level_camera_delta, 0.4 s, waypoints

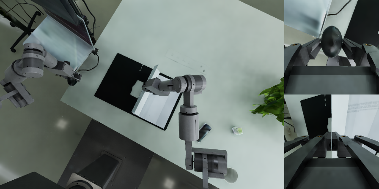R 20 914 200, -32 93 16, 84 36 -41, 1. L -371 900 257, 0 100 -1, 98 0 -21, 52. Camera 1084, 0 98 18, 100 0 0

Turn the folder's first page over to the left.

R470500510502500504513 L570520410500504501459
